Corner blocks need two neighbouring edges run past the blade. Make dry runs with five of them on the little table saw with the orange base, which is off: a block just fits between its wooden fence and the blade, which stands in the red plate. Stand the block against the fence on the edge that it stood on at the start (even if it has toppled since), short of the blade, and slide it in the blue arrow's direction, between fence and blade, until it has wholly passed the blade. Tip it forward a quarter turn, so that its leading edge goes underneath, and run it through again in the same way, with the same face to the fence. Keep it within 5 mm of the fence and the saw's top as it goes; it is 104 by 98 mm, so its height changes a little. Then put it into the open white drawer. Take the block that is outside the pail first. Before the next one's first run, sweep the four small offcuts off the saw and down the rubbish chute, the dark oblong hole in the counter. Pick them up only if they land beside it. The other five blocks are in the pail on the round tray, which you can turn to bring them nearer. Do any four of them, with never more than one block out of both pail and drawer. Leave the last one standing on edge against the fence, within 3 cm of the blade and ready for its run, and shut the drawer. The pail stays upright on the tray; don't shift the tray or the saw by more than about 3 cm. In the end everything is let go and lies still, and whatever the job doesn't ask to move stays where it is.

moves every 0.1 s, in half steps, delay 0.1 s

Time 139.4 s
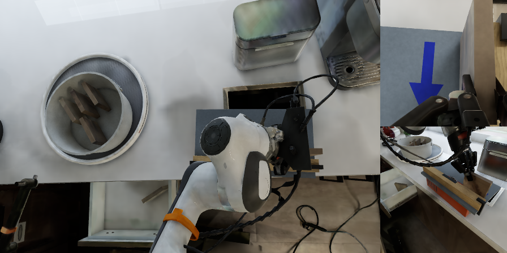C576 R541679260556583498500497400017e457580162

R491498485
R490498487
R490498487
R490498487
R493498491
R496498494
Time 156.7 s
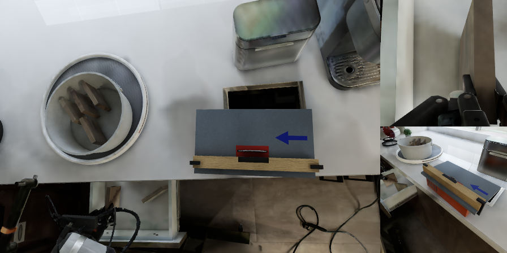C576 R374743213504582557600497497017e423586173

R501498496
R500496500
R500496500
R499494502
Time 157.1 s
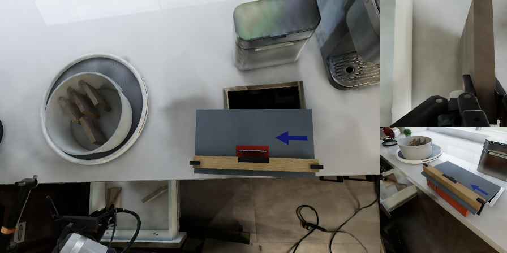C576 R375743212504583556600498497017e422586173

R499494502
R501494503
R501496503
hold
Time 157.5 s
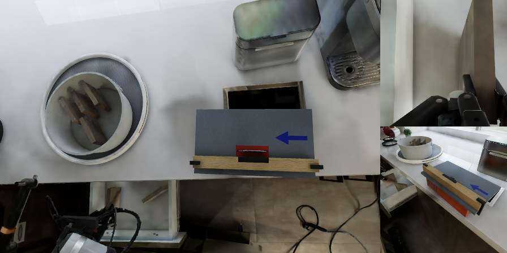C576 R374743213503583556600498497017e423586173

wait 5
R500502500
R500506500
R500506500
R500506500
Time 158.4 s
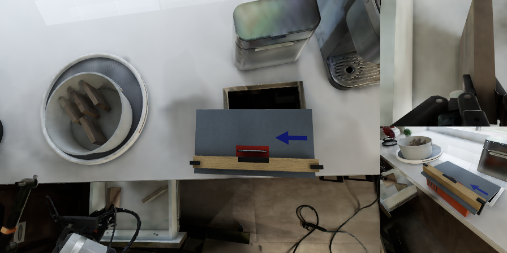C576 R375743213503582557600498498017e423586172

R500506500498500499514
R498506499498500499511
R498506499498500499511
R498506499
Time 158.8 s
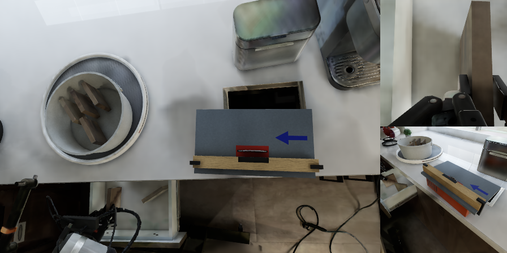C576 R375743213503582557600498498028e423586172

R498506499
R498506499
R498506499
R498504499
R497504501
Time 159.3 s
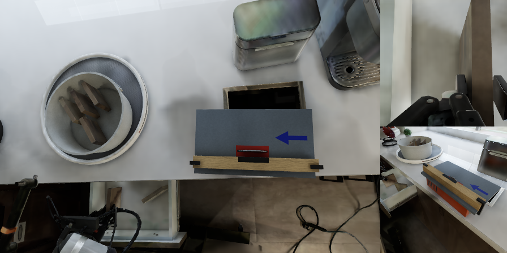C576 R375743212503583556600498498028e423586173

hold
R497500503
R499480504
R499460502
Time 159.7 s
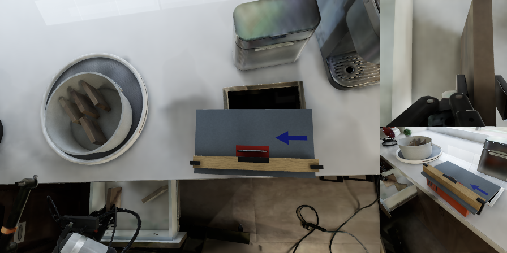C576 R374744212503583556600498497028e423586173

R506434502500502500500
R513408505502504501500
R535388514503512503500
R558378517505518504500
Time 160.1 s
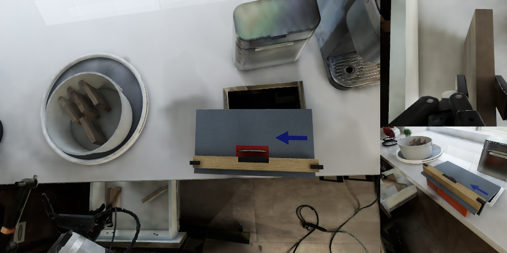C576 R373736214504585553600499495028e426582164

R581366524506528507500
R595358527505534509500
R589362531505540515500
R576372531504544521500
